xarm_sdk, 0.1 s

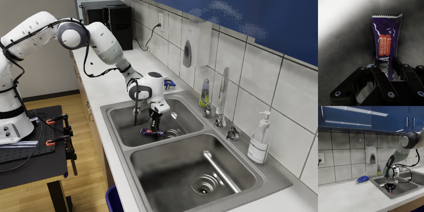R 661 -69 -117, 1 1 -100, 56 83 2, 34. Camera 269 -1143 701, 31 81 -50, 93 -36 0
arm.set_servo_cartesian([661.0, -69.1, -116.7, 179.0, 0.1, 146.1])
arm.set_gripper_position(328)

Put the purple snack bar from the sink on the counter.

arm.set_servo_cartesian([659.0, -70.0, -115.7, 179.5, 0.0, 146.0])
arm.set_gripper_position(3)
